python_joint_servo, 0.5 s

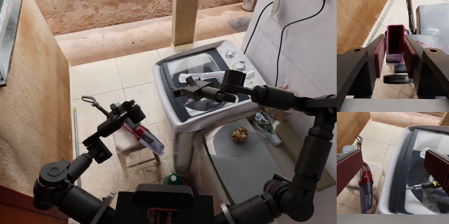R joints 35 44 10 -99 79 71 54, 539 -43 277, 69 43 -59, 56 -82 6, 82. L joints 27 89 -63 -87 -2 139 -86, 529 366 -14, 33 49 -81, 72 -68 -12, 22. Camera -136 -19 1014, 57 3 -82, 5 -100 0
right.servo_j([0.604, 0.763, 0.171, -1.720, 1.378, 1.237, 0.935])
right.gripper.move(0.082)
left.servo_j([0.479, 1.547, -1.096, -1.516, -0.034, 2.424, -1.504])
left.gripper.move(0.022)

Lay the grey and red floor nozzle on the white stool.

right.servo_j([0.601, 0.770, 0.171, -1.713, 1.382, 1.241, 0.932])
right.gripper.move(0.083)
left.servo_j([0.546, 1.543, -1.094, -1.541, -0.019, 2.401, -1.524])
left.gripper.move(0.000)
